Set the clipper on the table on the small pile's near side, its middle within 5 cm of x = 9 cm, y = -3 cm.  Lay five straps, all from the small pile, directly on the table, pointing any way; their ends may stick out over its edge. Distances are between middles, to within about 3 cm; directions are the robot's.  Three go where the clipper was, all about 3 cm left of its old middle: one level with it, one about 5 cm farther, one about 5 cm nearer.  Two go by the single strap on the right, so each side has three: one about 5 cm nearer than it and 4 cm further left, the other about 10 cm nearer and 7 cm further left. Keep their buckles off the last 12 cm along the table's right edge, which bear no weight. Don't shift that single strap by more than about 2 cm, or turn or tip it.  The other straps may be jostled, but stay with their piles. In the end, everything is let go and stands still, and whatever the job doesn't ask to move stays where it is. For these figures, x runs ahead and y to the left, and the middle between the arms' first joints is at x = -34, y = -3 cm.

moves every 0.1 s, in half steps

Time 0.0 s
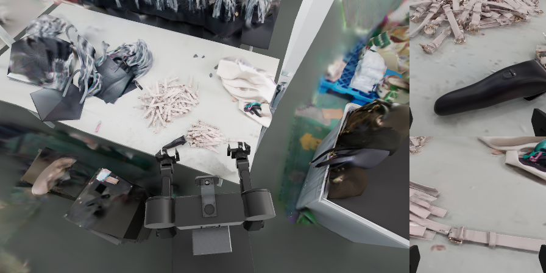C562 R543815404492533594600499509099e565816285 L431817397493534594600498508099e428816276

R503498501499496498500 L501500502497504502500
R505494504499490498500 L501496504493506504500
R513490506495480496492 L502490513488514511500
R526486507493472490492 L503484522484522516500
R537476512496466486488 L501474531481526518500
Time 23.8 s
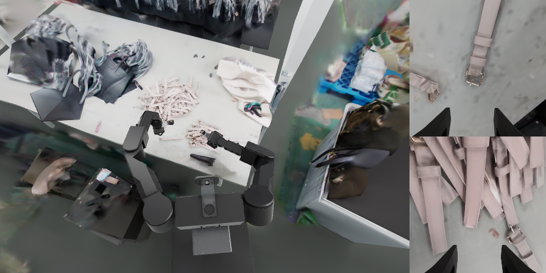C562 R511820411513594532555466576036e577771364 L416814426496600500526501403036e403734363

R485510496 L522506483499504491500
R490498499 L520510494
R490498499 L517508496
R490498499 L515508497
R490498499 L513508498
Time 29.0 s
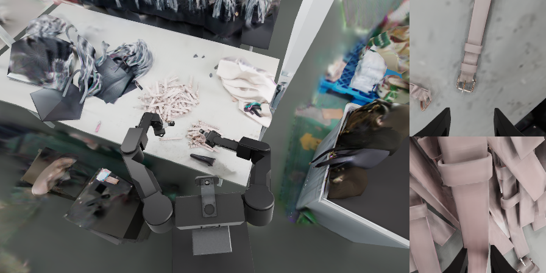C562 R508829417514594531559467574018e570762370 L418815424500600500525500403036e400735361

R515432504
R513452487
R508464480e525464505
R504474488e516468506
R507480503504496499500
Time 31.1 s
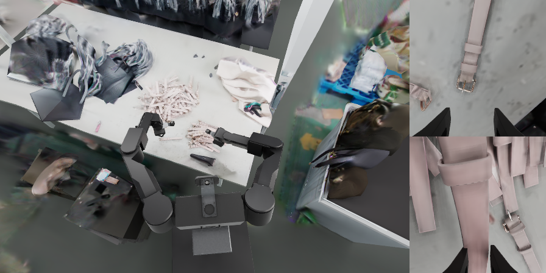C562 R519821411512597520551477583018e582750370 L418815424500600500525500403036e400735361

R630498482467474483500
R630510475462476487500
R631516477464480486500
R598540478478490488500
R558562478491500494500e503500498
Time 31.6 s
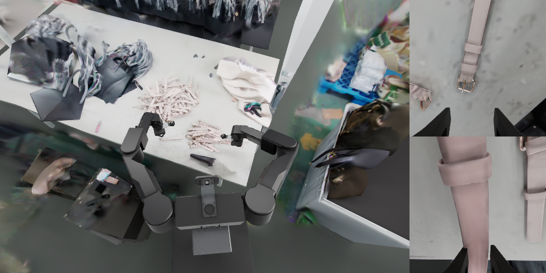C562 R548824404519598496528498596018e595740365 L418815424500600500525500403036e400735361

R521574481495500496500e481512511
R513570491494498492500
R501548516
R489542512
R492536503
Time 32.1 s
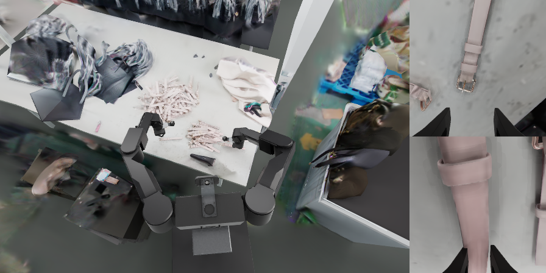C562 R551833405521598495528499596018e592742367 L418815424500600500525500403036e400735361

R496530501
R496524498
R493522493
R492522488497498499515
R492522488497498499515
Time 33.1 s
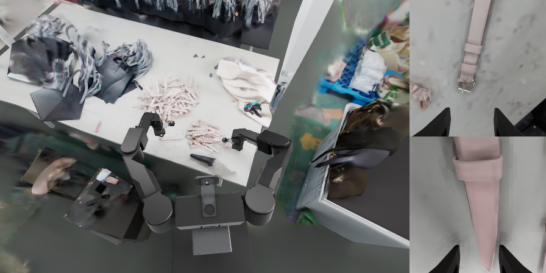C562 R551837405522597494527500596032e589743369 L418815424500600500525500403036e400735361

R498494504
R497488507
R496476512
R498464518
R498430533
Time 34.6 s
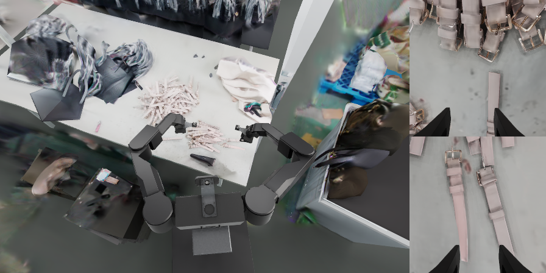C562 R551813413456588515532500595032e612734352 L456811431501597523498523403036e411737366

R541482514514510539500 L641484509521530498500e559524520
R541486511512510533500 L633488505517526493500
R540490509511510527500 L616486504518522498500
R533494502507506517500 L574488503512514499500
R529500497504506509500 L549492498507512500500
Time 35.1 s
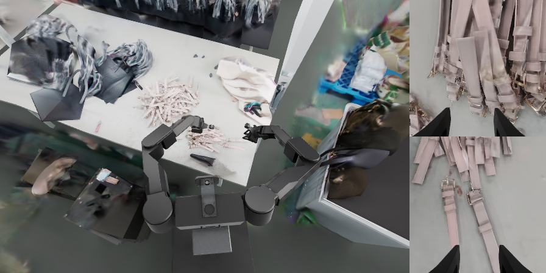C562 R555809415435571525536500593032e617736346 L483809432508593535481536408036e423740370

R521500495501504504500e514510481 L516494502506506501500
R520504494 L501496502
R519504499 L498496501
R519502499 L497496502
R516502499 L498496501
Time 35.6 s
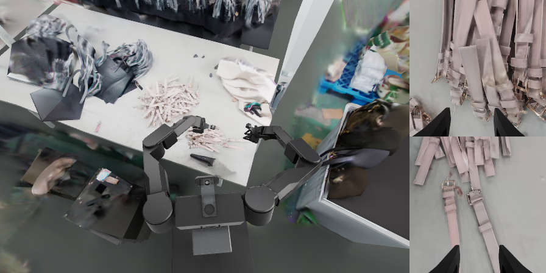C562 R556809414434570526537501593032e618738345 L485809432509593536480537409036e424740370

R513502498 L497496502
R508502497 L498496501
R504502499 L496498501
hold
hold
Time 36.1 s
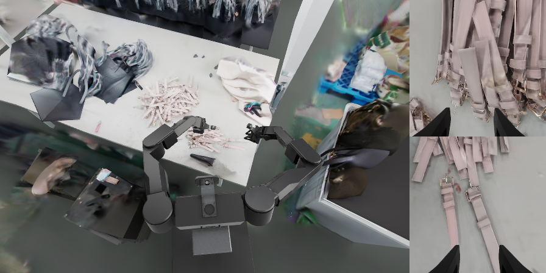C562 R557809414434571526537501593032e618738344 L485809432509593536479537409036e424740370

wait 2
L503504501498498494500
L506510501498498489500
L509524503494498477500
L511540505489498466500
L498552511488494472500
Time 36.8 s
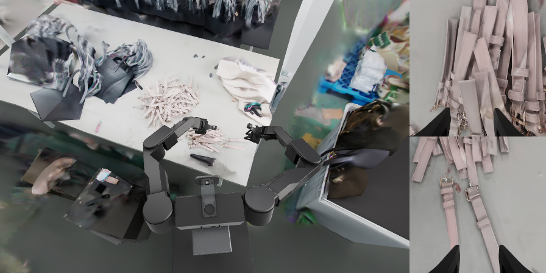C562 R558809414434571526537501593032e618738344 L492813431528591532483537409036e425743370

L487554521492490481500
L492544524496492491500
L498538523497494499500
L509528518
L511524512
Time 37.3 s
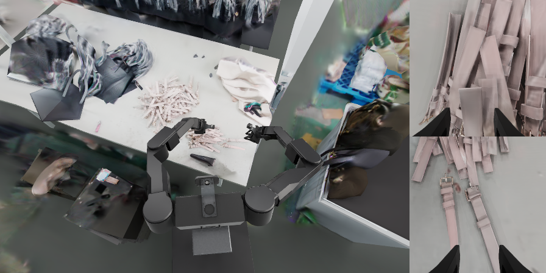C562 R558809414434571526537501593032e618738344 L491820436533589531488537408036e428746370

L499520513
L494516513
L496512508
L499506503
L500504500
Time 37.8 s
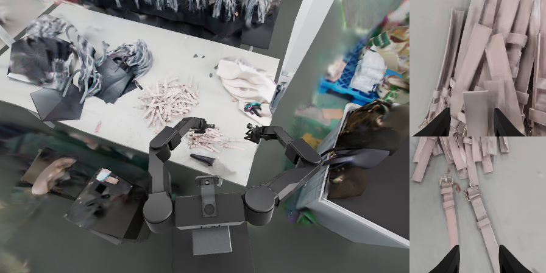C562 R558809414434571526537501593032e618738344 L491822438532589532489537408036e431746371

L500504500
L500504500
L500504500
L501504502
hold
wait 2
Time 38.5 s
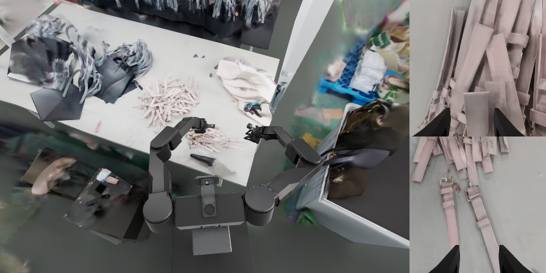C562 R558809414434571526537501593032e618738344 L491822438532589532489536407036e432746371

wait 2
L501502497
L501504497
L501506494
L501506494
L502504496
L500502500
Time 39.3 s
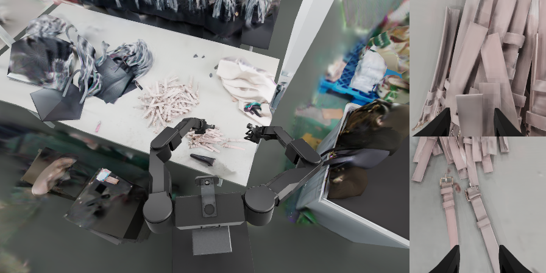C562 R558809414434571526537501593032e618738344 L491823437532590531490536407036e432747371

L498500501500500500495
L500500500500500500495
L501498502500500500490
L500500500500500500490
L501498502500500500490
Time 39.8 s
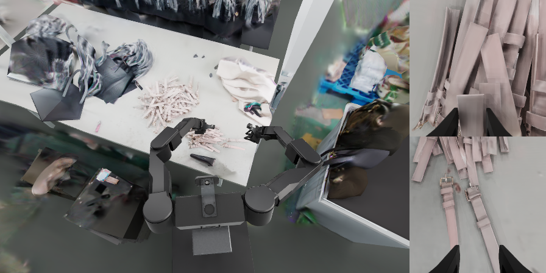C562 R558809414434571526537501593032e618738344 L491823437532590531490536407021e432747371

L500498500500500500490
L501498502500500500490
L500498500500500500491
L499498503500500500495
L500498500500500500495
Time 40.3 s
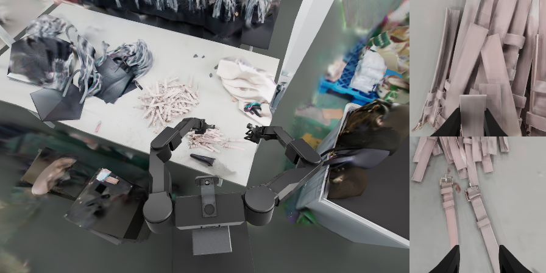C562 R558809414434571526537501593032e618738344 L491823437532590531490536407018e432747371

L499496503500500500495
L501494502500502500505
L499484506
L499476510
L491454518
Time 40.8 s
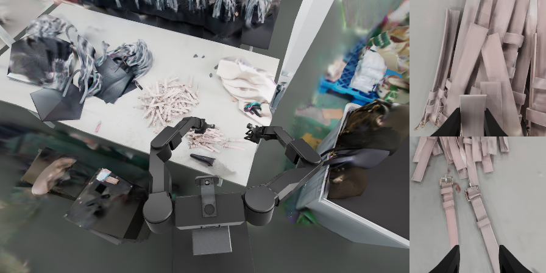C562 R558809414434571526537501593032e618738344 L491822437532590530488535407018e433746371

L483438521
L475432517
L472432509
L470452491
L481466482
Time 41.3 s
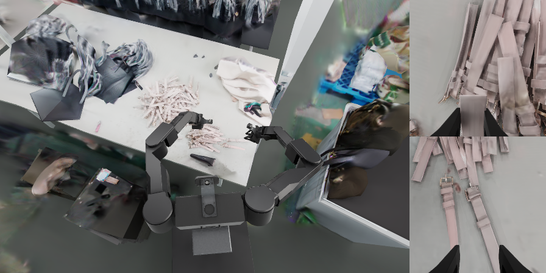C562 R558809414434571526537501593032e618738344 L487810439530591530489535407018e427740371

L495480482
L502488492
L499492498
L496494501
L496494501
L496494501
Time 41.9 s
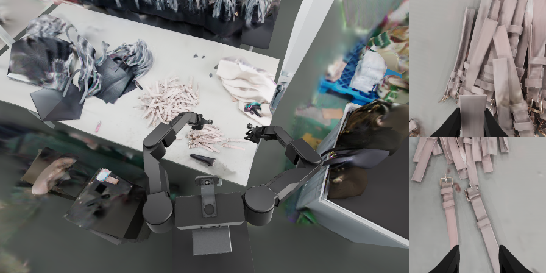C562 R558809414434571526537501593032e618738344 L487808437531590530488535407018e425740371

L494494499
L493496500
L496498501
hold
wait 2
L490504492498498501500
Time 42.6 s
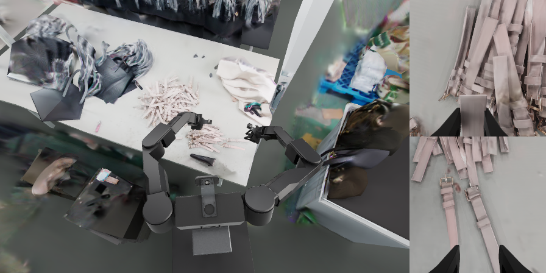C562 R558809414434571526537501593032e618738344 L487808437532590530488535407018e423740370

L480508485496496505500
L449518467489492512500
L431530450483490518500
L408538441480490523500
L401540434476488526500
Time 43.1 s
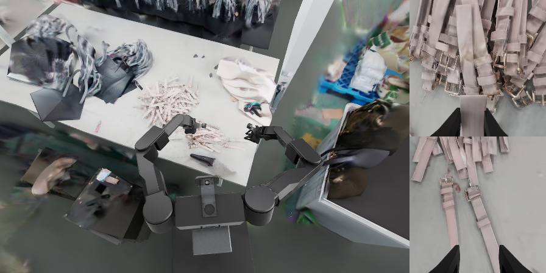C562 R558809414434571526537501593032e618738344 L471811427516597521494522403018e413742367

L398540438476486528500
L397544437476488528500
L402550436476488528500e463522477
L403554435475486527500e466524477
L443570451485492513500
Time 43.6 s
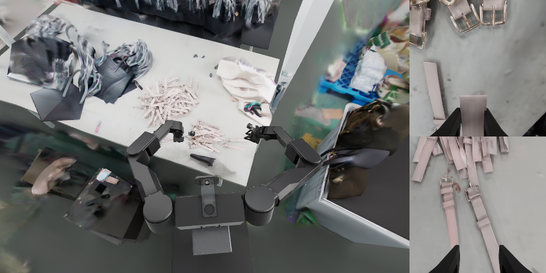C562 R558809414434571526537501593032e618738344 L448820414493600501504502400018e404745362

L473578470494500506500
L494570487
L495560503
L497540517
L504530517
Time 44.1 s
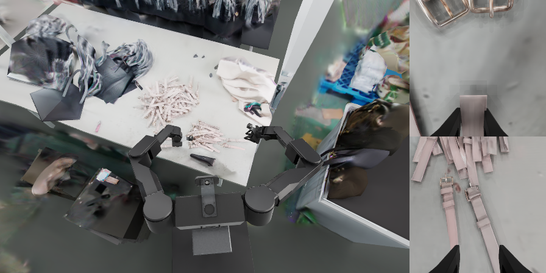C562 R558809414434571526537501593032e618738344 L444834412492600500504500400018e405750361

L503522512
L498520508
L499516506
L501512502
R491502497499502496500 L502510499501502504518
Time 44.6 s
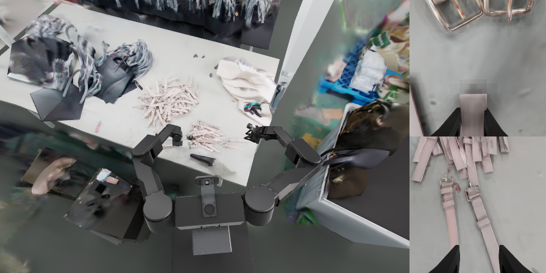C562 R558810415436572527538500592032e618738344 L443835414491600500505500400021e408751362

R481504493497502492500 L502510499501502504518
R442506479491500487500 L504506499499502503512
R413510471486502478500 L501502502
R380510465482498473500 L504488507
R351510465481494472500 L503474512
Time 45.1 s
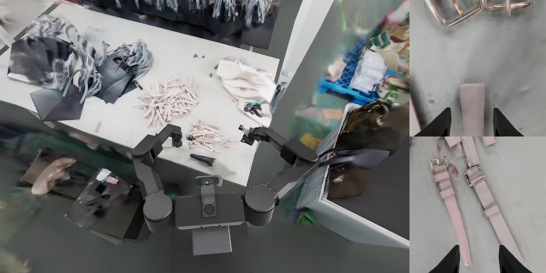C562 R550816411458588523549501587032e614739348 L443835413490600499504499400035e408750362

R340500470482494473500 L505450521
R351498472482496473500e411528576 L502426532
R361502473483498471506e399530575 L467422520
R361504475483500471506 L433430501
R368508473482498473500 L411448483
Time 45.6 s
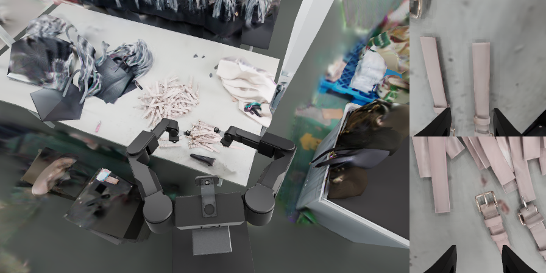C562 R525819407486599509555500584037e595745364 L440822416490600499503499400035e404743362

R385508479484498477500 L407458480
R428500500492500484500 L449468479
R452494515498500489500 L479476483
R477490513500502493500 L496486491
R482490509e477478513 L500490500
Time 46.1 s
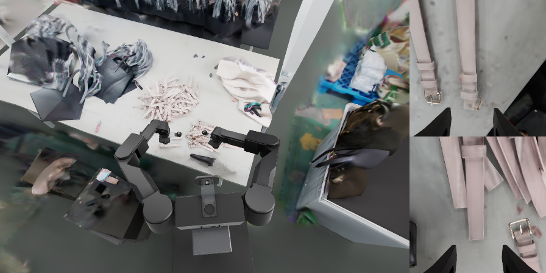C562 R510823404500600499556501583037e577748373 L426817411489599498504499400035e393740355

R483486504e485478510 L499490503
R486484507 L499490503
R482484505 L499492503
R483486504 L499492503
R485490503 L498494504
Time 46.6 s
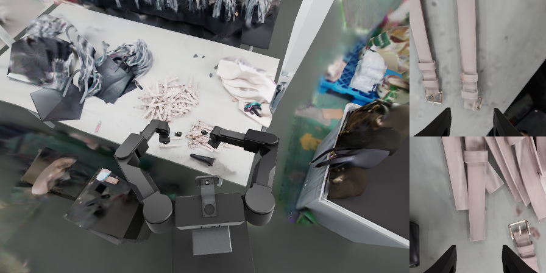C562 R509822404500600500555500583037e576746374 L426816411490599499504499400035e392739355

R493494500 L498496501
hold
hold
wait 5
R503508493
R504516488
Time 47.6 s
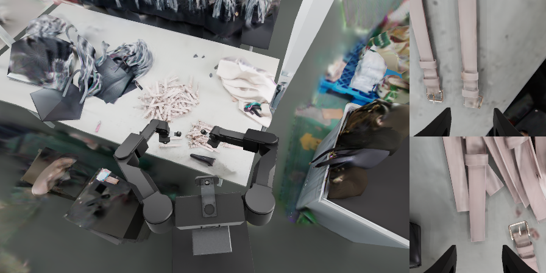C562 R508821404500600501555500583037e575746374 L426816411490599499504499400035e392739355

R512538475
R519556461e512520492
R521570459e506526491
R525574469493498497500
R521560488
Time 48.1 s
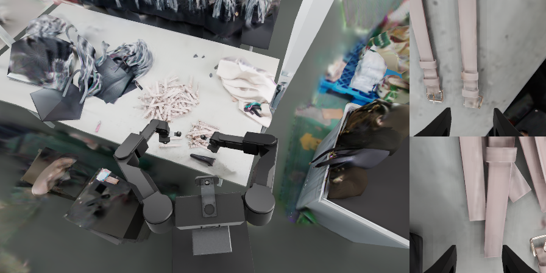C562 R507830400498600501553500585037e575748374 L426816411490599499504499400035e392739355

R521550503497504495500
R517540508
R509536503
R505530497
R507528496
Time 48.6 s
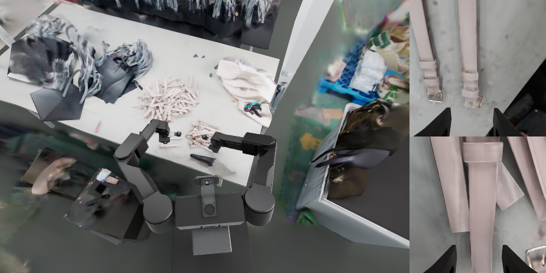C562 R509835402499600501555500584037e573750373 L426816411490599499504499400035e392739355

R507522496
R506520491
R505520489
R505520489
R503514491
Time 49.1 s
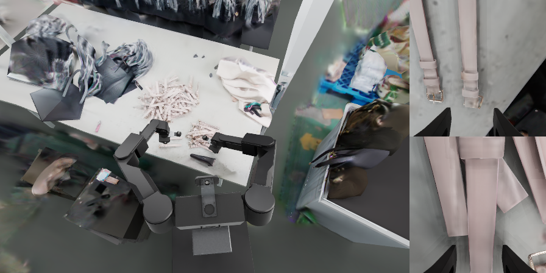C562 R510837402500600500555500584037e573752373 L426816411490599499504499400035e392739355

R502506496
hold
hold
R500502500500500500495
R500502500498500501495
R500502500498500501490
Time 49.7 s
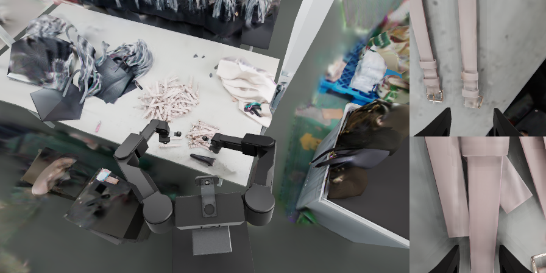C562 R510838402500600500554500584032e573752373 L426816411490599499504499400035e392739355

R500500500500502500490
R500498500500502500490
R500500500500500500490
R499500498499498503490
R500498500500500500491
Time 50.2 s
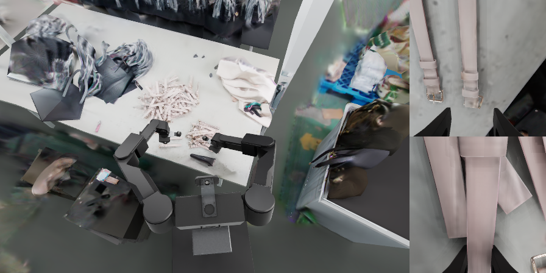C562 R510838402500600500555500584018e573752373 L426816411490599499504499400035e392739355

R502500499500500500495
R499500498500500500495
R499498498500498500495
R499496498500496500505
R498492497500492500500
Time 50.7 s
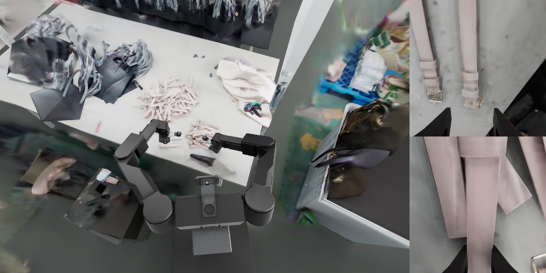C562 R510838402500600500555500584018e573752373 L426816411490599499504499400035e392739355

R495488496500486500500
R499466506503486501500
R501444512503488501500
R502418518504492499500
R513406523
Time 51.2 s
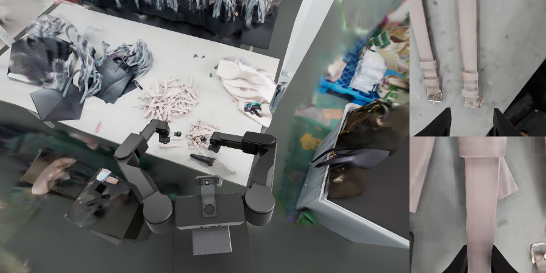C562 R509832400501600498545501589018e573749374 L426816411490599499504499400035e392739355

R516426502
R512446482
R507468481
R502478496
R504482509
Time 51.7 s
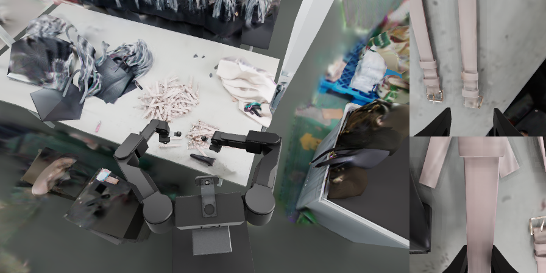C562 R510824397500600499544501590018e578744373 L426816411490599499504499400035e392739355

R506482513
R505484511
R505484511
R506486508
R504490507
R502496503
hold
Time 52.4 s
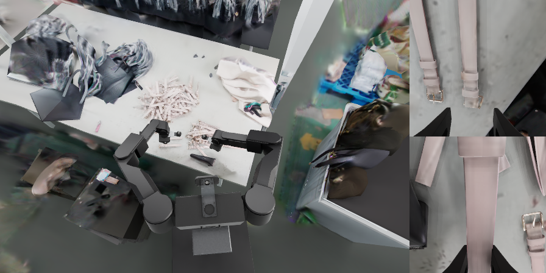C562 R511822398500600500545500589018e580742373 L426816411490599499504499400035e392739355

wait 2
R513498498500496500500
R527500497500492500500
R567500491500484500500
R594504485500476500500
R628506482502470496500
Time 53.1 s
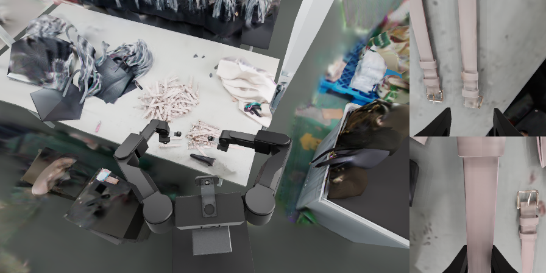C562 R524821396498600500531501595018e590739369 L426816411490599499504499400035e392739355

R639510477501466494500
R606536468499476496500
R573562461501486497500
R530576463496490498500
R508586466491494497500
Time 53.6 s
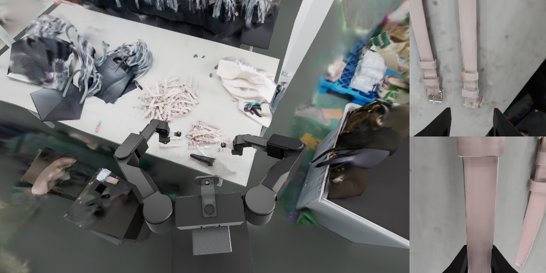C562 R542827392497600503515498599018e602737361 L426816411490599499504499400035e392739355

R506568491494498494500 Le503490505
R502550511 Le503490505
R492534510e480526509 L496496501
R497530502e486526504
R496526493
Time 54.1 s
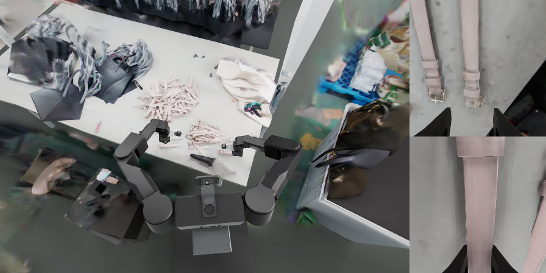C562 R544835393499600501515499599018e600742362 L426815411490600500504500400035e392738356

R495520496
R491518494499498498515
R493518493499498498515
R492518491497496499510
R491518489
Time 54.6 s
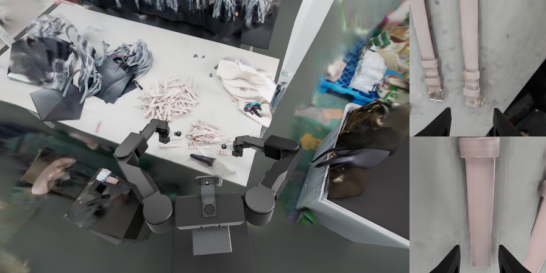C562 R544836393500600500515500599031e599742362 L426815411490599499504500400035e392738356

R493514493
R498508497
R501498502
R501492504
R498476511 L509500499499504498500
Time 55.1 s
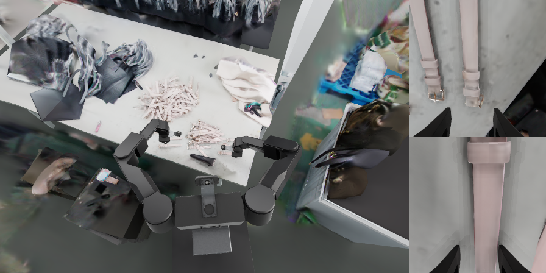C562 R544837392501600499514501599031e599743362 L426815411490600499504500400035e393738356

R498462518 L518502498499508498500
R500428532504502507500 L544504497498520497500
R505400543509504513500 L569506495497532495500
R518412531514510532500 L598506495498540494500
R533440507515514543500 L615508495499546491500
